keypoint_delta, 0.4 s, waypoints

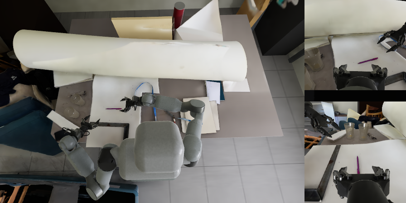R -281 1232 374, -81 59 1, 1 0 100, 88. L -472 1189 263, 30 57 76, 94 -3 -35, 89. Camera 1337, 0 95 32, 100 0 0

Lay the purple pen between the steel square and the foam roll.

done
